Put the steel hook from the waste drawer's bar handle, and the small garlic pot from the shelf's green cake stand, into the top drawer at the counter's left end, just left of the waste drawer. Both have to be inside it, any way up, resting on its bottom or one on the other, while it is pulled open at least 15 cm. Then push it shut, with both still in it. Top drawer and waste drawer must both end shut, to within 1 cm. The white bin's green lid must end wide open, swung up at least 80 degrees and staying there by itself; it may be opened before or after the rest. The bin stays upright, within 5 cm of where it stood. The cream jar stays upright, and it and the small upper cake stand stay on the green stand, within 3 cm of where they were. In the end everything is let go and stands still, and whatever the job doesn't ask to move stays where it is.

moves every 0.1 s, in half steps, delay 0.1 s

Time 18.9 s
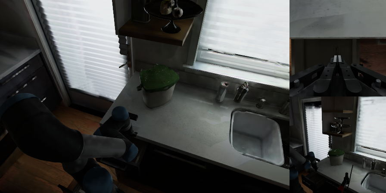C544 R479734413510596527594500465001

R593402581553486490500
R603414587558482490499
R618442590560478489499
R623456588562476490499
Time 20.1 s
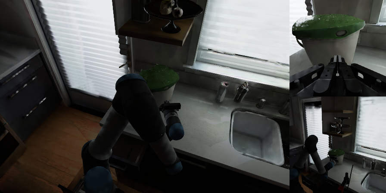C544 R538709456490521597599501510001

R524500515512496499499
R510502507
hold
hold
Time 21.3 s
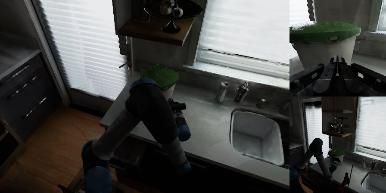C544 R541709458488516598599500512001

R500512559506502501499
R499516574508502502499
R495512572506502501499
R494508558
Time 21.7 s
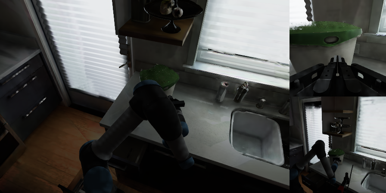C544 R541712470489511599599500511001

R492502541
R493500535
R494500520
R498500508
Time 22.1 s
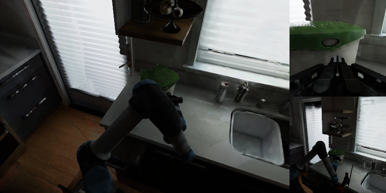C544 R540712477489511599599500511001

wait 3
R500488500
R500478500502500501499
R500462500
R501454498
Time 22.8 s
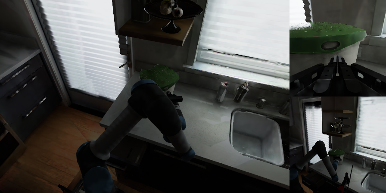C544 R540710477489510599599500511001

R502452496
R502458496
R499476497
R499486497
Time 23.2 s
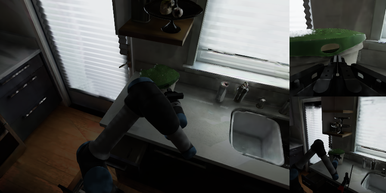C544 R540703476489510599599500511001

R499496497
R501496498
R501496498
R501496498
hold
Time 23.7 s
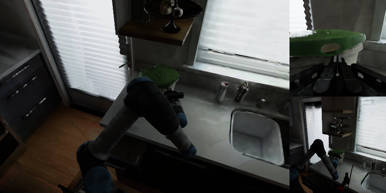C544 R540702476489510599599500511001

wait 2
R500482500
R500466500502500501499
R498442504504498500499
R497432505506496501499
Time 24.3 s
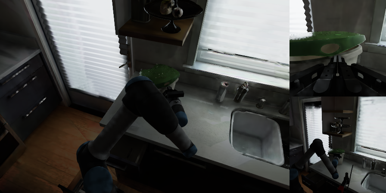C544 R540698476489509599599500511001

R493418512507492499499
R491414518506490501499
R483406527509488500499
R479402534511488501499
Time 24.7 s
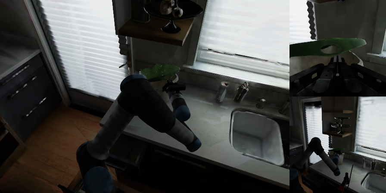C544 R539683479484505599599500516001

R474404545512488502499
R470408552512488504499
R464416560512488504499
R461422565510488503499
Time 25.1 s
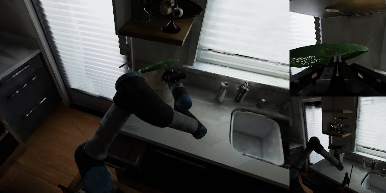C544 R534666487476497597597500524001

R457436572510490503499
R455442576510490503499
R451458583510488503499
R450468585510488503499
